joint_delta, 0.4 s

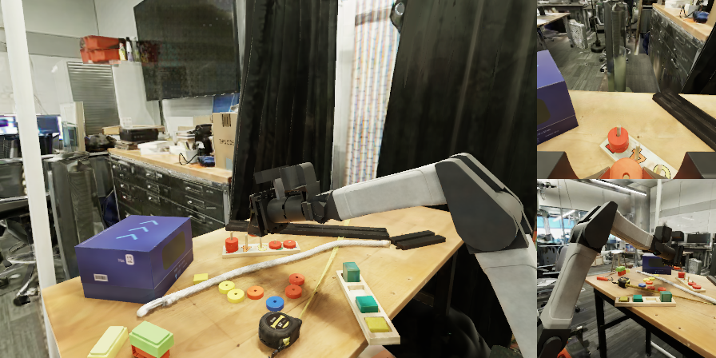R joints 3 117 95 5 0 0, 608 31 93, 95 5 -29, 5 -100 0, 32. Camera 67 476 393, 72 -66 -23, -68 -73 -2

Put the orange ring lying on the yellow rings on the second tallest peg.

R486533529488502501487
